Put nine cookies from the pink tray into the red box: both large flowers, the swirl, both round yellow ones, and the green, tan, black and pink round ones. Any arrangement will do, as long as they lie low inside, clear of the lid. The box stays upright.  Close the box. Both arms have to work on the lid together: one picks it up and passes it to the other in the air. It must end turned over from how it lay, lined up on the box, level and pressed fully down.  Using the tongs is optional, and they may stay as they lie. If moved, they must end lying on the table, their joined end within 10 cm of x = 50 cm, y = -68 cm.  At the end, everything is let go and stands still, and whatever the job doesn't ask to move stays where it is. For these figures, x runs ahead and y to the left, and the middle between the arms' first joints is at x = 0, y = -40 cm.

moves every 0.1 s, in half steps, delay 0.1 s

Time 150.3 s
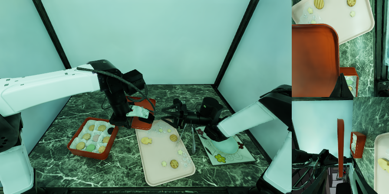C541 R518606344401501514501600498051 L483607327514599498483500401001

R464502506500506500500
R471500511500508500500
R476498510500508500500
R478498511500506500500
R478498511
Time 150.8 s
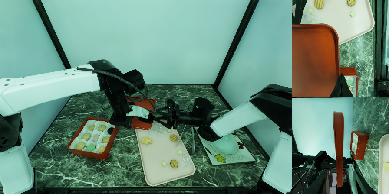C541 R511606344401501514501600498051 L483607327514599498483500401001

R478498511
R479500508
R484498505
R490498504
R495498503
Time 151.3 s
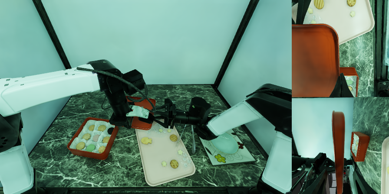C541 R508606345401501514501600498051 L483607327514599498483500401001

R496498505
R498496504
R497496502
R497496502
R497496502
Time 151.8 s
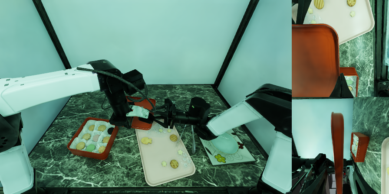C541 R508607346401501515501600498051 L483607327514599498483500401001

R498496501
hold
hold
hold
R502500499503500501460
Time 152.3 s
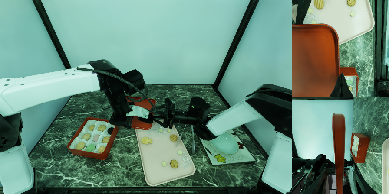C541 R507606346401501516501600498051 L483607327514599498483500401001

R502500499500500500460
R502500499500500500463
R502498499501500502487
R502498499503500501488
R502498499503500501488
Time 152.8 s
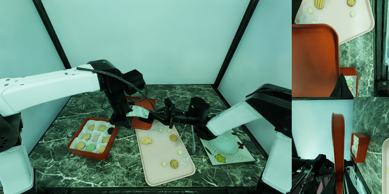C541 R507606346401501516501600498013 L483607327514599498483500401001

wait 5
L502500499500500500536
L500500500500500500536
L500500500500500500528
hold
hold
hold
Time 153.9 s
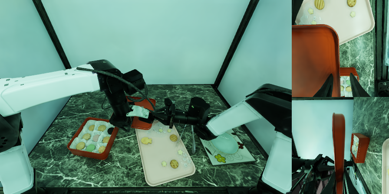C541 R507606346401501516501600499013 L484607327514599498483500401036

hold
L499478498
L497456499
L467438499502478496500
L436434499503458493500
R500502500511500495490 L388464493502430492500
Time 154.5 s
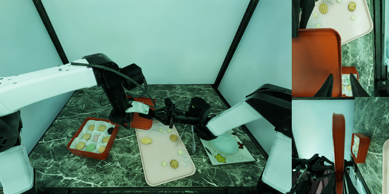C541 R507606346401500516500600500013 L483602327517599500485503401036

R500502500525500494490 L359482495503408486500
R500498500552500489490 L351498502506394482500
R500496500576500486490 L362504512511390479500
R500492500605500480490 L374508521511388477500
R500488500626500477490 L374512523511388477500
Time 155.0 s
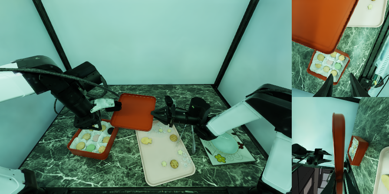C541 R507606346401501516504597523013 L455598323521597514536505407036

R500486500641500474490 L385510523510396478500
R500482500649500472490 L396508522509406480500
R496478500655500473490 L424506521507426484500
R493476500655500473490 L444508520503442489500
R485480498657500472490 L471506518501464494500
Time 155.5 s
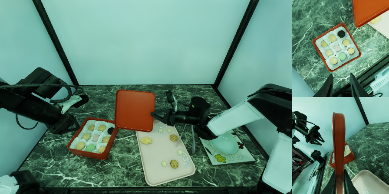C541 R508606347401502517515549586013 L433600323520593531580503441036

R477482493657500472490 L489506516500478496500
R467482492658500474490 L498506515501486497500
R461480493659500476490 L499504514501490497500
R454482498659502476490 L499504514502490499500
R451488500658502474490 L499502514502492499500
